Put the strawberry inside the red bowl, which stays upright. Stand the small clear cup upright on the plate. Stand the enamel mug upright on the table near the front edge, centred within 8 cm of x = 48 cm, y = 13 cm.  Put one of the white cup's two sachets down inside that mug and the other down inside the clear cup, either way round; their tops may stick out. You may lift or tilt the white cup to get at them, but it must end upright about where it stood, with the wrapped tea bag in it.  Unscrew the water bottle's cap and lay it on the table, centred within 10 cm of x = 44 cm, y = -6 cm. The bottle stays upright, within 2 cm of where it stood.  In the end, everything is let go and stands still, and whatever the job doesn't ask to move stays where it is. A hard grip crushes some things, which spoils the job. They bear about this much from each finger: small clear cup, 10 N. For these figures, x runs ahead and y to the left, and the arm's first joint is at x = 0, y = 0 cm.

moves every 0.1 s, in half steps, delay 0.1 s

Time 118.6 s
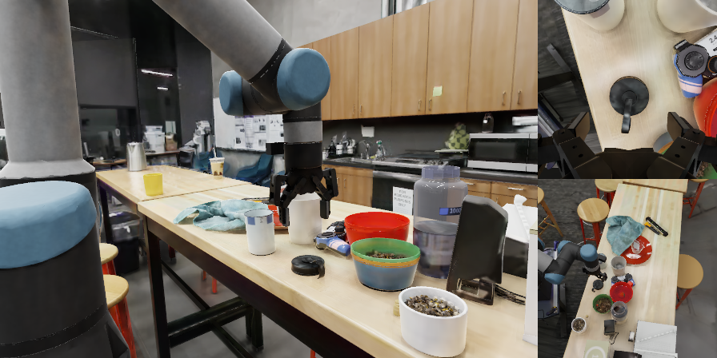C509 R513549409500600500590500543084

hold
hold
hold
hold
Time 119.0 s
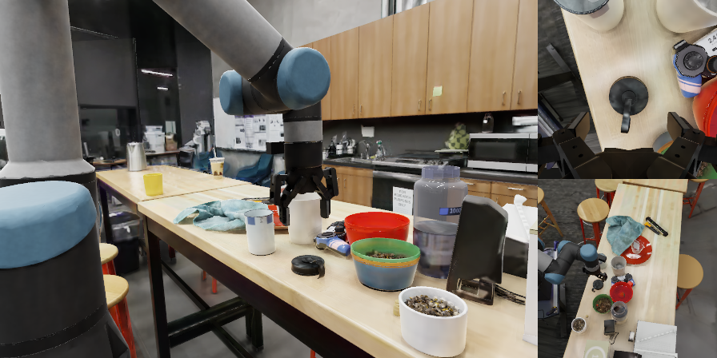C509 R513549409500600500590500543084

hold
hold
hold
hold
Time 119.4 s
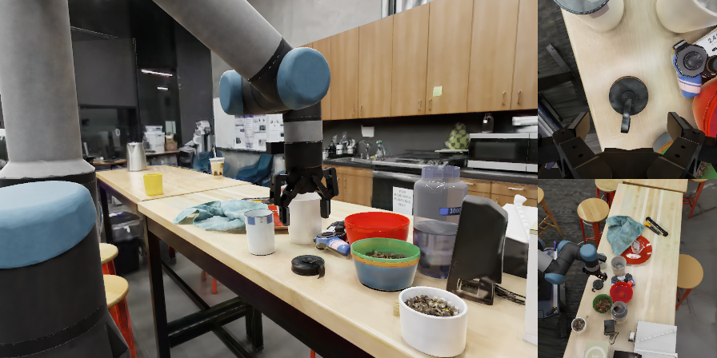C509 R513549409500600500590500543084

hold
hold
hold
hold
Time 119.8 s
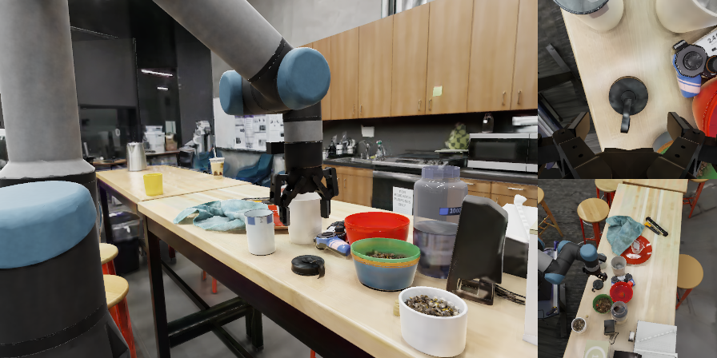C509 R513549409500600500590500543084

done
